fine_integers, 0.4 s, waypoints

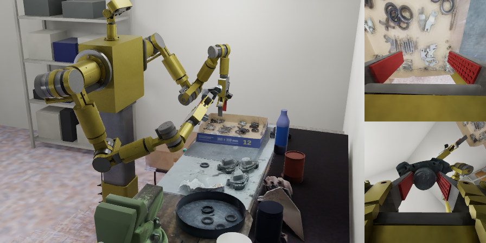R 436 32 334, 5 97 26, -67 22 -71, 48. L 405 439 132, -1 0 -100, 2 -100 0, 83. Camera 947 -1674 879, -32 88 -34, 94 34 0
43614,3227,33374,-12300,5176,5925,4776,40472,43906,13211,-31369,-378,209,8299

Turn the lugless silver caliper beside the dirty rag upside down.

43614,3227,33374,-12300,5176,5925,388,43041,34178,14621,-33926,4108,-1181,8299
